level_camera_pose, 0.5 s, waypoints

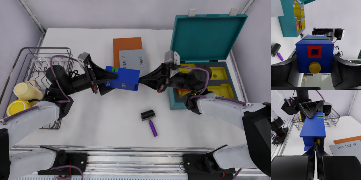R 18 502 279, -99 -12 11, 11 4 99, 0. L -76 504 279, 92 4 40, 3 -100 3, 60. Camera 728, 0 90 43, 100 0 0
R505626320401488511511504599000 L481626320592504540503400503060

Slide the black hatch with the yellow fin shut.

R505625320402487514513504599000 L481626320592504540503400503040
